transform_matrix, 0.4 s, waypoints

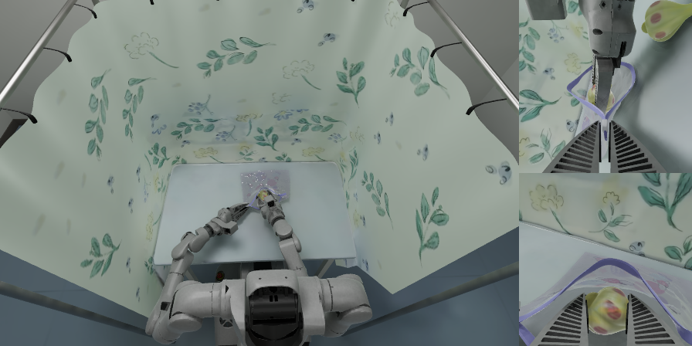R 587 -15 42, 86 24 -45, 33 -94 13, 54. L 521 74 50, 66 -69 -29, -52 -13 -85, 11. Camera -156 47 1321, 57 -3 -82, -4 -100 1
right matrix: 0.390 0.329 0.860 0.587 0.256 -0.936 0.242 -0.015 0.884 0.126 -0.449 0.042; gripper: 0.054
left matrix: -0.546 -0.515 0.660 0.521 -0.711 -0.132 -0.691 0.074 0.443 -0.847 -0.294 0.050; gripper: 0.011

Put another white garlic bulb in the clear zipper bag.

right matrix: 0.390 0.324 0.862 0.590 0.255 -0.937 0.237 -0.018 0.885 0.128 -0.448 0.041; gripper: 0.069
left matrix: -0.545 -0.516 0.661 0.521 -0.711 -0.133 -0.690 0.074 0.444 -0.846 -0.295 0.050; gripper: 0.000
